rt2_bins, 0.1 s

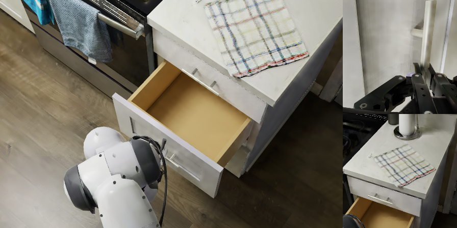R 582 -11 -362, 61 -59 -53, -39 36 -85, 13. Camera -57 0 1296, 43 -4 -90, -9 -100 0

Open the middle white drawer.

0 121 135 128 128 128 128 254
